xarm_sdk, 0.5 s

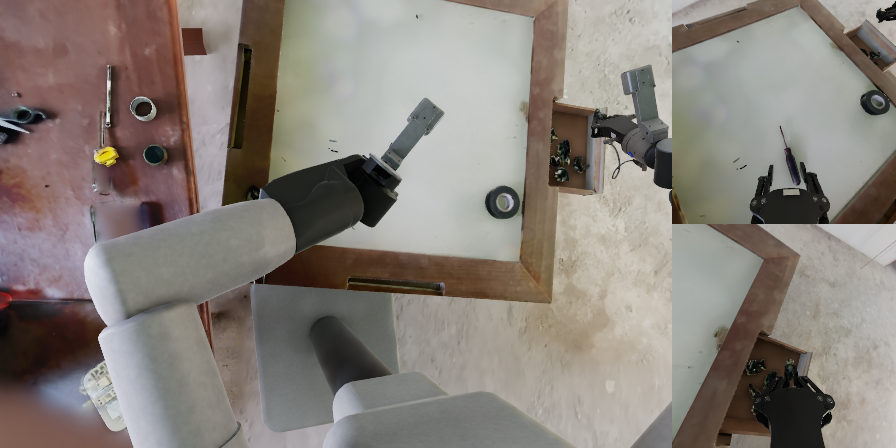R 521 -603 71, 53 -25 -81, 11 -93 36, 5. L 435 -66 68, 23 -32 -92, -69 -72 7, 49. Camera 311 172 849, 3 -18 -98, -10 -98 17
right.set_servo_cartesian([520.5, -603.1, 70.7, 156.3, -27.5, 18.5])
right.set_gripper_position(62)
left.set_servo_cartesian([435.3, -65.8, 67.8, 175.4, -22.6, -41.9])
left.set_gripper_position(593)

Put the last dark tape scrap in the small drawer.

right.set_gripper_position(0)
left.set_servo_cartesian([420.2, -74.6, 51.0, 180.0, -19.9, -43.3])
left.set_gripper_position(602)
